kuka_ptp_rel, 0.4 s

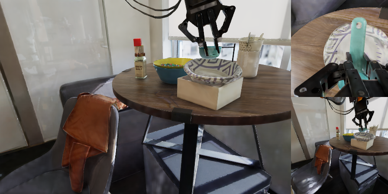R joints -13 22 -33 -81 5 114 -65, 542 -482 145, 9 -26 -96, -37 89 -27, 22. Camera 70 -618 209, 74 56 -37, 59 -81 -5

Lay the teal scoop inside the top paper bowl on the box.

PTP_REL {A1 -0.59, A2 -0.25, A3 0.63, A4 -0.22, A5 0.01, A6 0.24, A7 -0.40}
GRIP(0.4)
